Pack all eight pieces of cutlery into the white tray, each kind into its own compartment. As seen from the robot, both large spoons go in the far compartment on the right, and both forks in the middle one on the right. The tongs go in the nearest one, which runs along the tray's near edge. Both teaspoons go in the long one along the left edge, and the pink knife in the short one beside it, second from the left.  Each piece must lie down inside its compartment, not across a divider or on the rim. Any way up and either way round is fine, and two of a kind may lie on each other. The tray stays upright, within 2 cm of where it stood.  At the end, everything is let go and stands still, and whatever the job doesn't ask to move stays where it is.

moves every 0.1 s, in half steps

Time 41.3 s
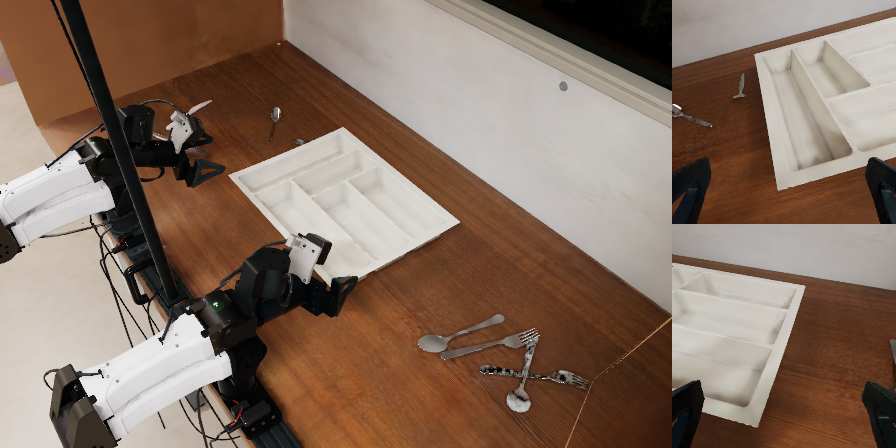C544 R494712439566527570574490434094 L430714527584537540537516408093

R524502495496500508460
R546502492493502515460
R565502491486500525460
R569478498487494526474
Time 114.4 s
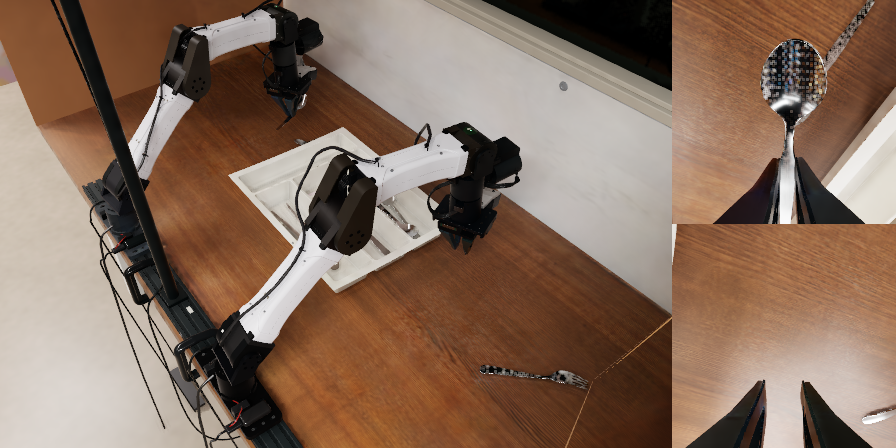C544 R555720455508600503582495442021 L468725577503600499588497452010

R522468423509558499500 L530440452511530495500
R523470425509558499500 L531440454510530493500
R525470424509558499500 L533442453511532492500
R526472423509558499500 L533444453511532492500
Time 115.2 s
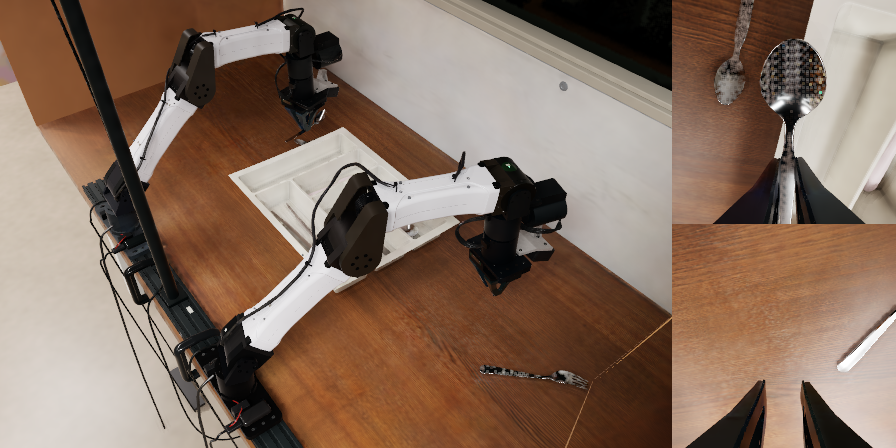C544 R564719430508600501541498409021 L477725562501600498574498432010

R527484444507542495500 L525454470511522492500
R525486453507536495500 L523454474511520492500
R527502442506540498500 L526462472508520494500
R529514438504542499500 L525470473507520495500
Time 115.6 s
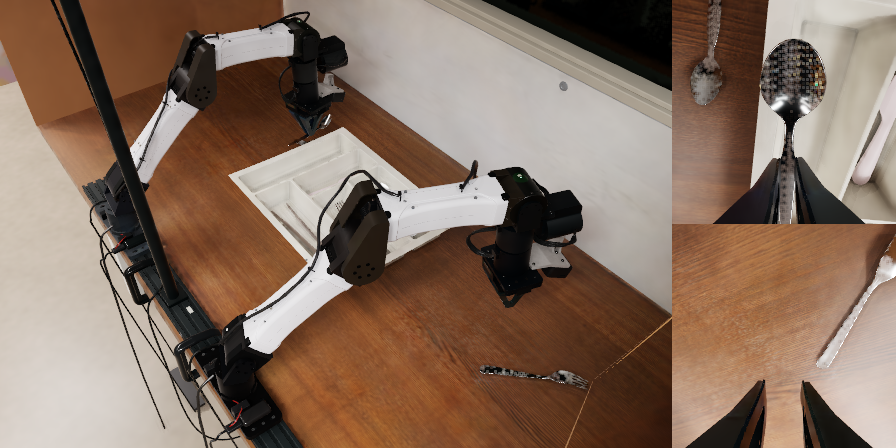C544 R569718422511599501525498403021 L480725558501600498569497427010

R527514444504536499500 L524472478507516495500
R529520440504538499500 L525480480508516497500
R531524439504538499500 L525490483506516498500
R528522449504534499500 L520496486504514499500
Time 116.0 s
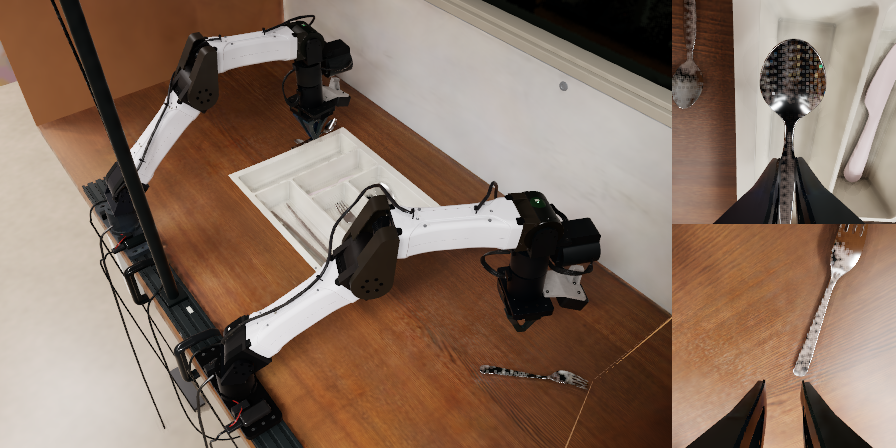C544 R573723412510600500507499400021 L482726555501600497565497424010

R525530456504530499500 L517496490504514499500
R520532466503526498500 L515492494504512499500
R520530473503524498500 L514490495506512498500
R510532476504522502500 L514488495506512498500
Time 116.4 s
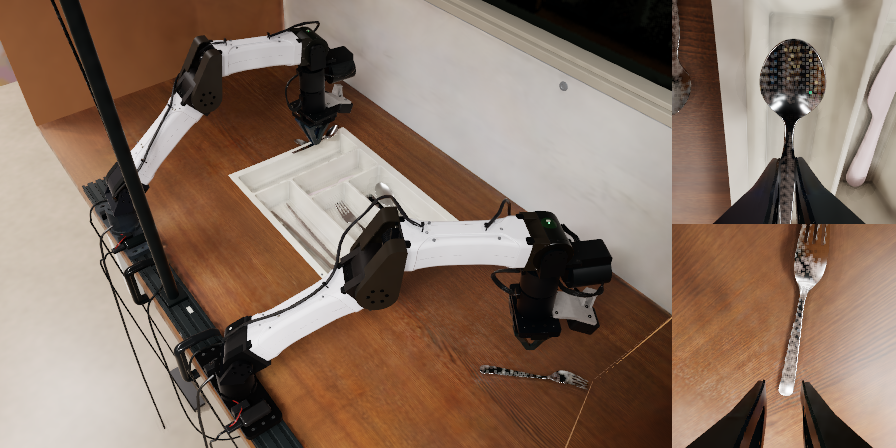C544 R576727406510599499496500400021 L483729554499600496563498422010

R505530479502518503500 L511484495506510498500
R505526487502514503500 L511488495504510499500
R504522492501512502500 L512488496504510499500
R505522494501512502500 L513486498506510498500
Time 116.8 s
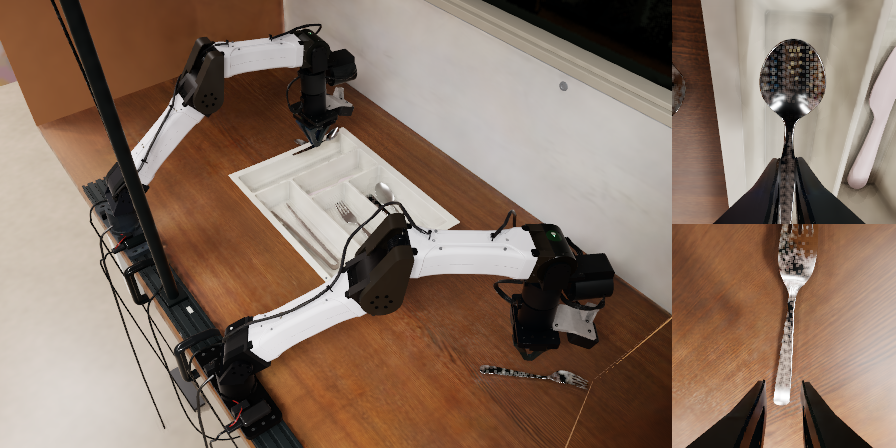C544 R576732405507600499491500400021 L483730554498600496562498422010

R506518491503512500500 L512484496506510498500
R506518491503512500500 L512480496506508498500
R506518491503512500500 L512482496506508498500
R504516492501510502500 L512482499506508498500
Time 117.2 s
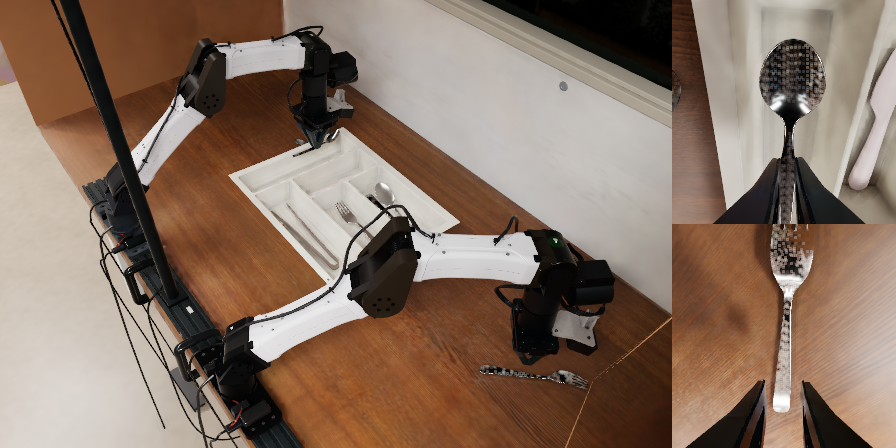C544 R576734404506600499488499401021 L483731553497600495561498421010

R505510494502508499500 L512480499505508497500
R507502495502508499500 L512476499505508497500
R507496495502506496500 L512476499507508495500
R507496495502506496500 L512476499507508495500
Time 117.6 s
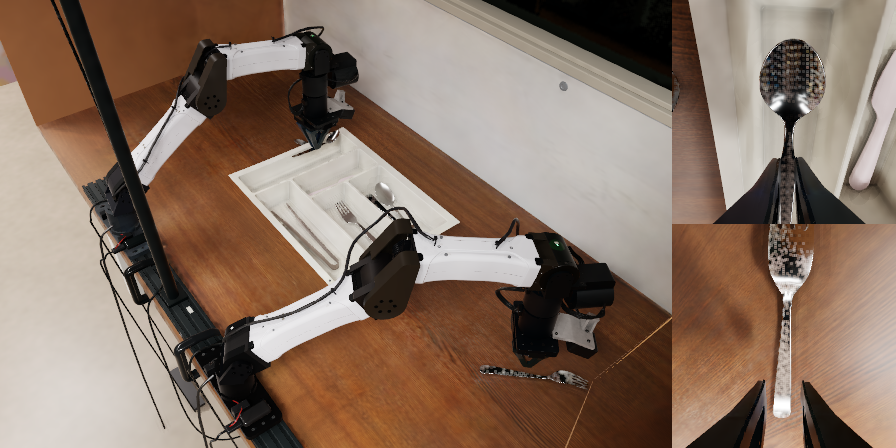C544 R576736404505600499487499401021 L483732553496600495561498421010

R504498495502506499500 L510476500507508495500
R501498494 L512476499507506495500
R502498496 L507482500505504497500
L501488502
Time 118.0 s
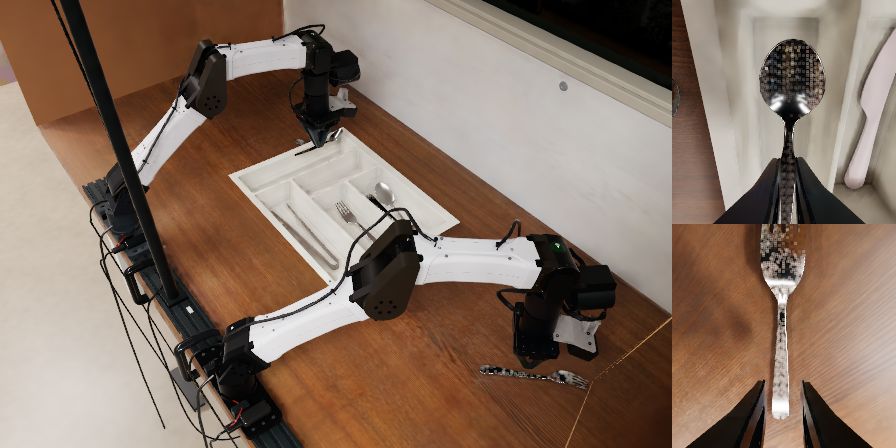C544 R576736404506600499485500401021 L484730553498600497559499419010

L500490503
L500490503
L500492503
L501492502
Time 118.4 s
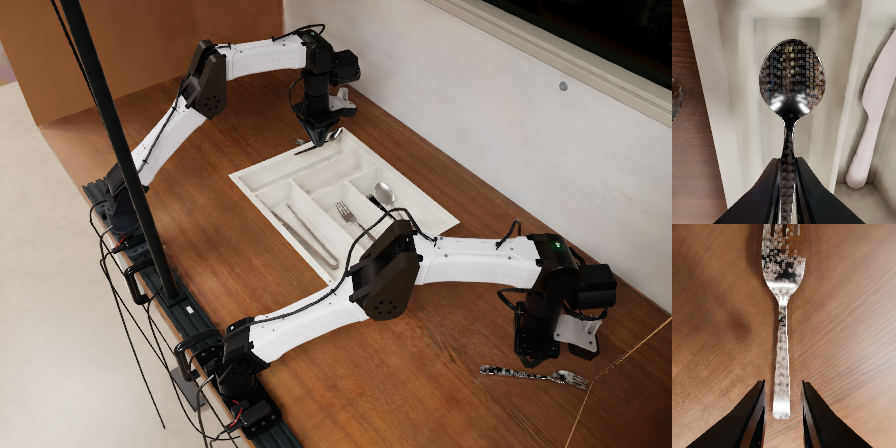C544 R577735404506600499484500401021 L484730553497600497558499419010

L500492500
L500494500
L500494500
L498494501
L498494501
L500494500
L500494500
L500494500
L500494500
L500496500
hold
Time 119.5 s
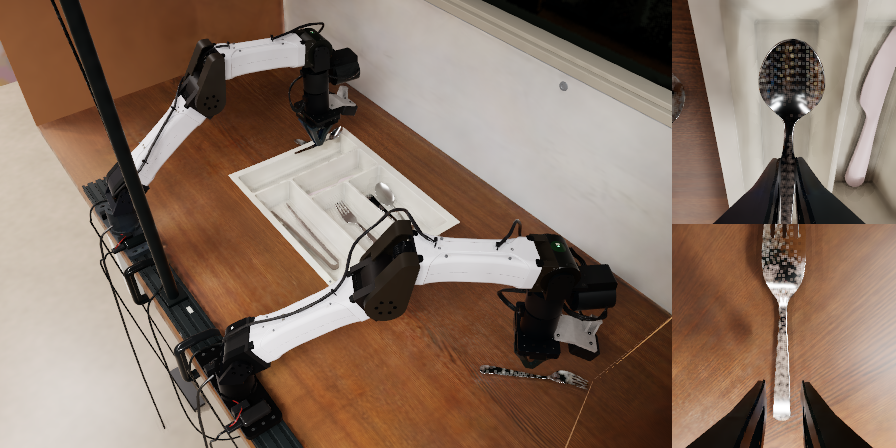C544 R577735404506600499484500401021 L484729553498600498558499419010

hold
hold
hold
R503512500500500500510 L500520500
R507522500500502500510 L500538500
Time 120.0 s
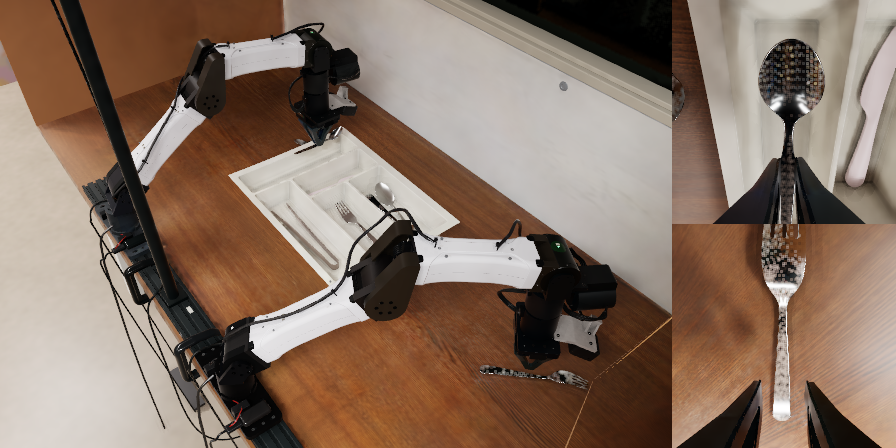C544 R577736404506600499484500401028 L485730553499600498558499419010

R507534500500502500506 L497556500498500504500
R509538499500504503500 L496560498497500507500
R499530498 L497544500
R499532498 L497548500
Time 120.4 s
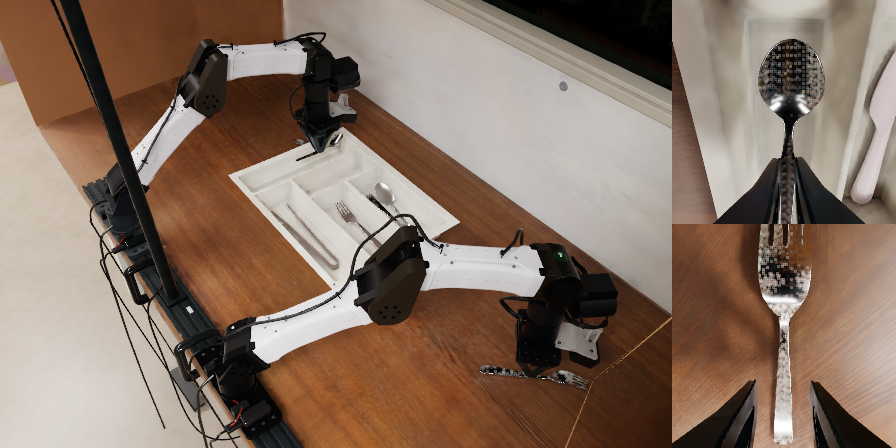C544 R578741404506600499484500401031 L485734553499600498558499419010

R499524498 L494554499
R499522498 L493556497497500507500
R496528498 L493552497497500507500
R489532498500502507500 L494548499
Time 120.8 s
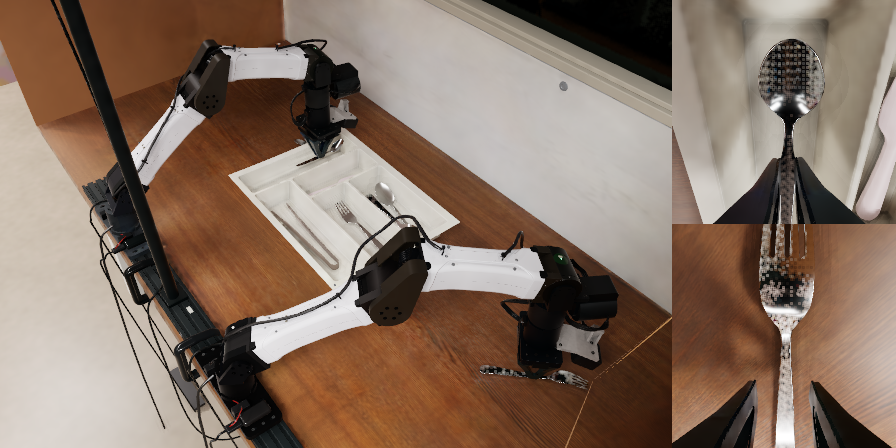C544 R580742404507600499483501401031 L485738553499600498558499419010

R489534498499502508500 L493548497497500507500
R489530498499502508500 L492546499497500507500
R492526499500502507500 L492546499497500507500
R496520498 L492550499497500507500
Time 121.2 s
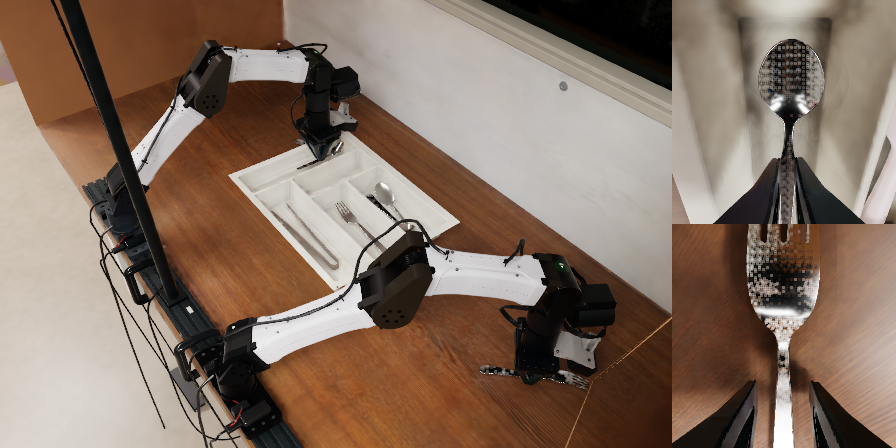C544 R579747404504600499483500401031 L485741553499600498558499419010

R499512498 L492546499497500507500
R499506498 L492540499497500507500
R497506500 L492536499497500507500
R497506500 L492536499497500507500
